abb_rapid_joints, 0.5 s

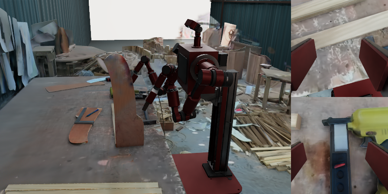R joints 121 -77 -56 -114 18 119 -28, 463 -506 123, 57 6 -82, 7 -100 -2, 73. L joints -96 -125 162 -129 46 139 -17, 353 110 177, 45 -11 -89, -25 -97 -1, 51. Camera 510 1716 836, -9 -93 -34, -100 10 0
T_ROB_R: MoveAbsJ [120.8,-76.5,-56.0,-114.4,18.3,119.2,-27.5], vmax, fine, tool0;
T_ROB_R: g_MoveTo 73.4;
T_ROB_L: MoveAbsJ [-96.1,-125.2,161.8,-128.6,46.3,139.2,-17.5], vmax, fine, tool0;
T_ROB_L: g_MoveTo 51.3;

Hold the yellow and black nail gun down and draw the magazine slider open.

T_ROB_R: MoveAbsJ [115.0,-64.1,-43.4,-110.7,29.1,122.8,-34.5], vmax, fine, tool0;
T_ROB_R: g_MoveTo 78.1;
T_ROB_L: MoveAbsJ [-96.3,-125.1,161.8,-128.9,46.4,138.9,-17.5], vmax, fine, tool0;
T_ROB_L: g_MoveTo 49.8;
